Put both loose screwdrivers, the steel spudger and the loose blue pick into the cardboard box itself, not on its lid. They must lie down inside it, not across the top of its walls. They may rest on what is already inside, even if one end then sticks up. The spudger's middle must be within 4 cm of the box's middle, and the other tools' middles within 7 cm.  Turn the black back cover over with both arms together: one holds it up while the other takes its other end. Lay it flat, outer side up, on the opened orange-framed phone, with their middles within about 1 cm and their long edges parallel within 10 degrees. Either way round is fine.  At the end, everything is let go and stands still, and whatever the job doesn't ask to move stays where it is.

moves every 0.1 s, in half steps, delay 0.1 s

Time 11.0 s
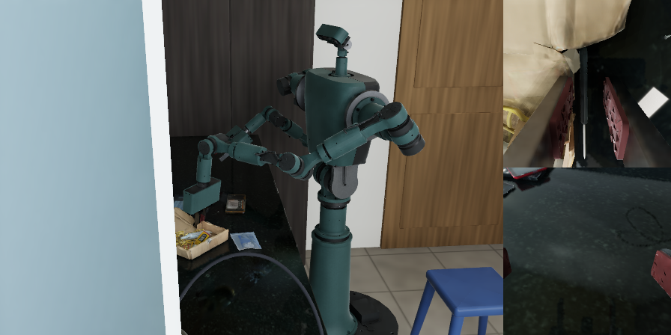C521 R464690793425560472466501594086e569690844 L457711667489599506554501584017e532643635

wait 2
L500498500
L500494500
L500492500
L500494500
L501496503
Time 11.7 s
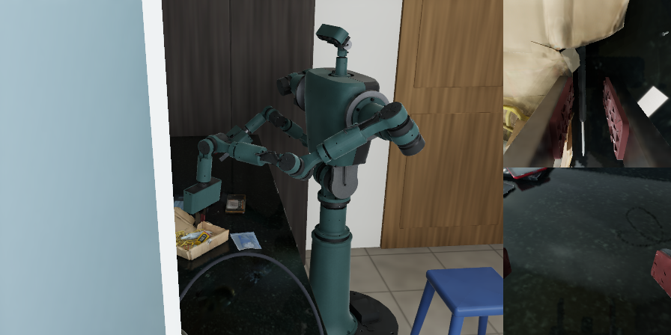C521 R464690793425560472466501594086e569690844 L458710667490599506555501584017e532643635

L502498505
L504498506
L502498505
L502502505
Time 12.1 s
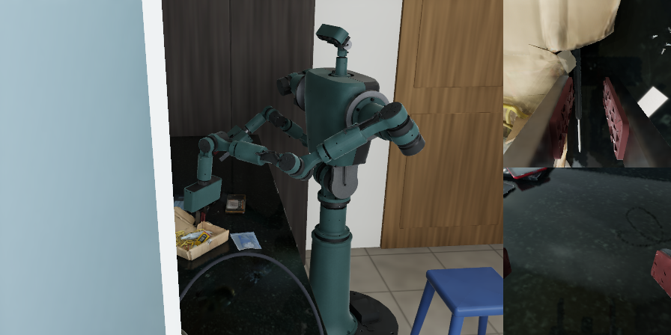C521 R464690793425560472466501594086e569690844 L458709668489599506555501584017e532643635

L502502505
L504502506
L503502503e505510508
L502504501e505510508
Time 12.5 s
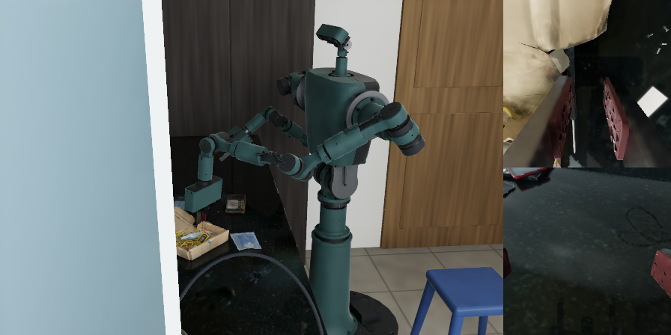C521 R464690793425560472466501594086e569690844 L459710668489599505554501584017e533644636

L499504502
L499502502
L500502500
L500502500
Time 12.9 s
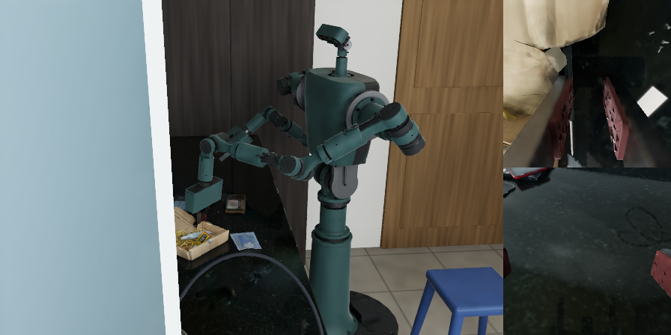C521 R464690793425560472466501594086e569690844 L459711669489599505554501584017e533645637

L500502500
hold
L500502500
L500502500
L499504502
hold
L500500500
hold
L500500500
L500498500
L500496500
hold
L501498503
L504498506
L504498506
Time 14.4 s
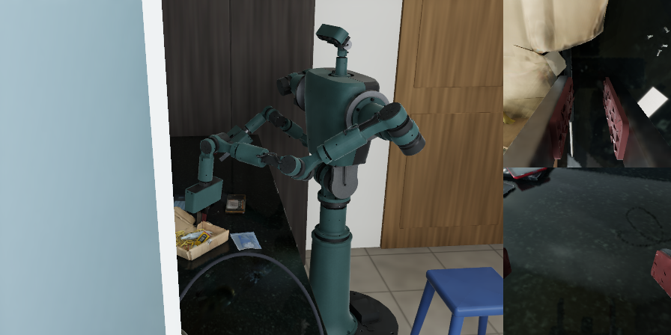C521 R464690793425560472466501594086e569690844 L459711669489599506555501584017e533645637

L502500505
L504500506
L504500506
hold
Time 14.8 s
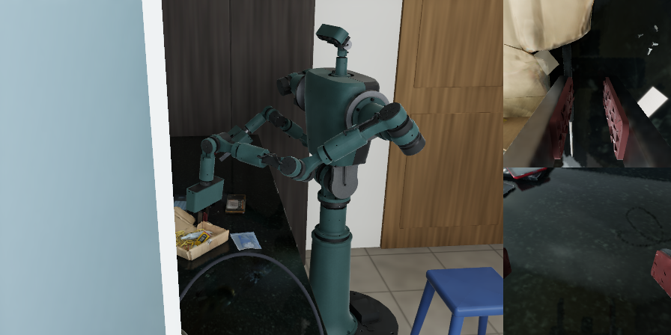C521 R464690793425560472466501594086e569690844 L460711671489599506555501584017e534646637

hold
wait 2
L503500503
L509500505
L507500505
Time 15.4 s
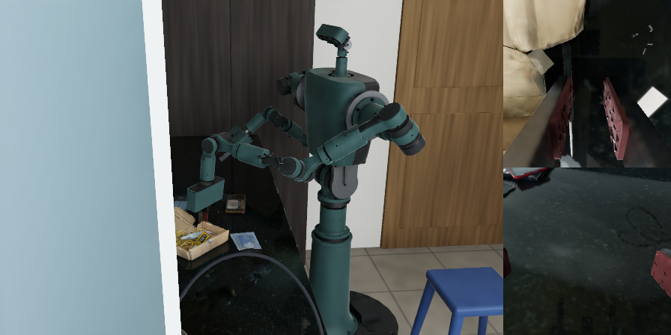C521 R464690793425560472466501594086e569690844 L460711671489599506555501584017e534647637

L507502505
L509502505
L507502505
L503494503
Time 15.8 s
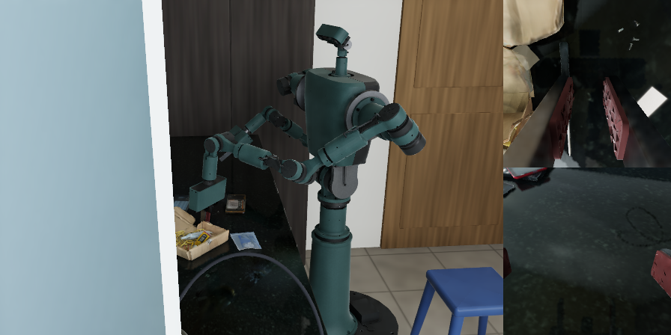C521 R464690793425560472466501594086e569690844 L462711672489599506555501584017e534648637

L502486501
L499490497
L498496495
L496498494
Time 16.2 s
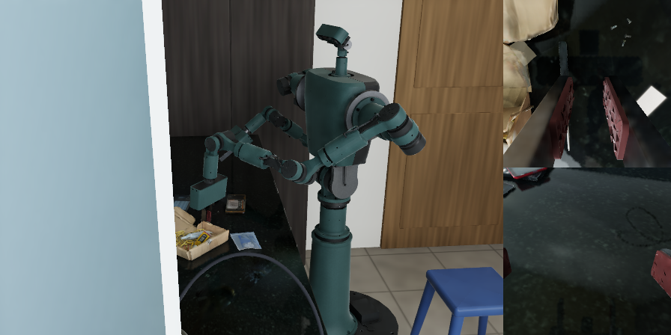C521 R464690793425560472466501594086e569690844 L463710673490599506555501584017e535648637

L496500492
L496500492e502504505
L498500493e502504505
L499500497
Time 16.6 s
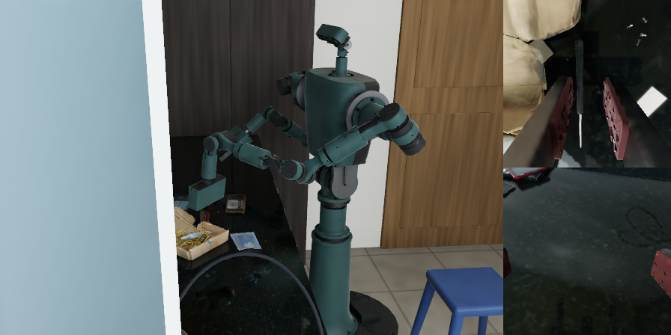C521 R464690793425560472466501594086e569690844 L461709670489599505554501584017e534648636

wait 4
L500502500
L500506500
L500508500
L498508499
L500506500
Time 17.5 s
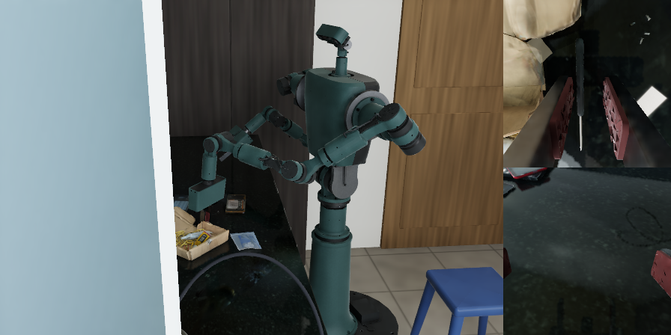C521 R464690793425560472466501594086e569690844 L461710670490599506554501584017e535649637

hold
L501504498
L500506500
L500506500
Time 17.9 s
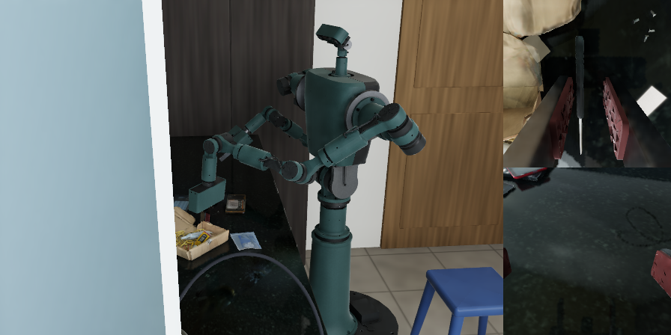C521 R464690793425560472466501594086e569690844 L462711670490599506554501584017e535649637

L500504500
L500506500
L500506500
L500500500
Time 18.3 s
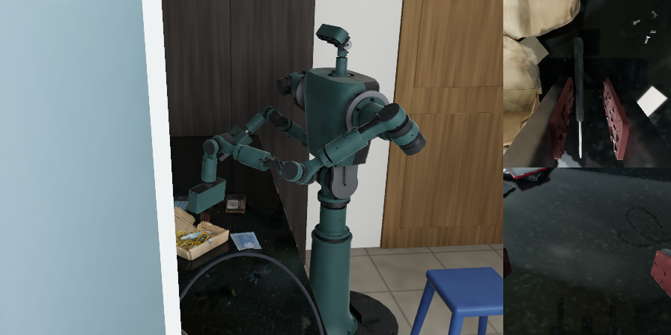C521 R464690793425560472466501594086e569690844 L462712670490599506555501584017e535649637

hold
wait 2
L501500498500500500482
L501500498500500500482
hold
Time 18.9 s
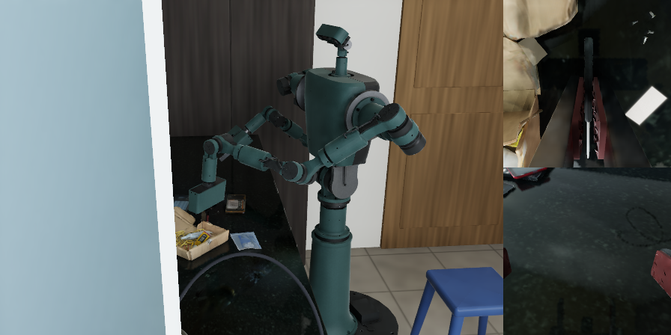C521 R464690793425560472466501594086e569690844 L462712670489599506555501584003e535649637

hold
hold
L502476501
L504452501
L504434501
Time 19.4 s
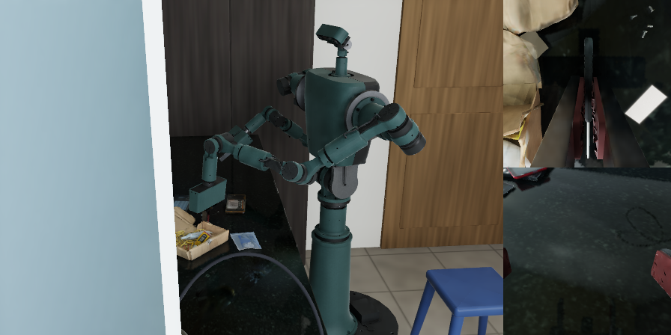C521 R464690793425560472466501594086e569690844 L462709670490599505555501584003e535649636

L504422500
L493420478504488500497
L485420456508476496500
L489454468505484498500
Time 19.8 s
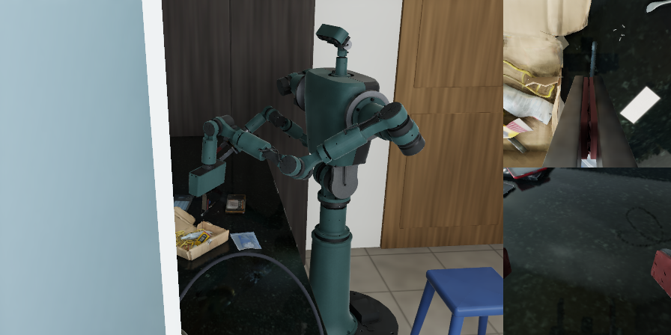C521 R464690793425560472466501594086e569690844 L462693668490599507550498587000e533644634

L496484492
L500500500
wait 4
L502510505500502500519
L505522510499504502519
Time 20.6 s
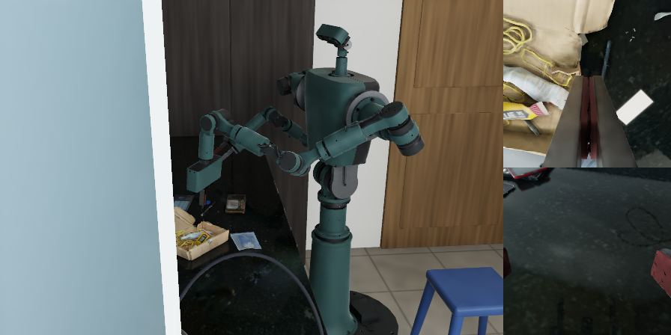C521 R464690793425560472466501594086e569690844 L461690665490599508546497589008e532641633

L507526511499506502510
L507526511
L507526511499504502500
L505524510499506502500
